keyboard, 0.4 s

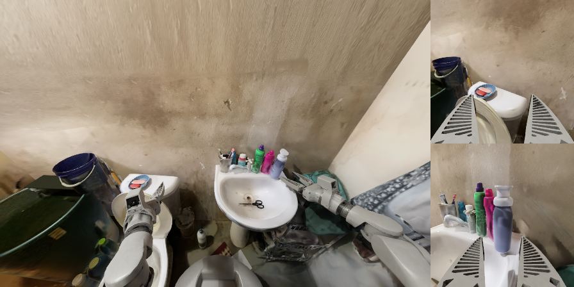R 420 532 477, -34 26 90, 93 0 35, 83. L -307 476 348, -40 34 85, 91 0 42, 119. Base. Camera 619, 0 54 84, 100 0 0

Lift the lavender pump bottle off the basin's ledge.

R> d2 r2 w6 z2
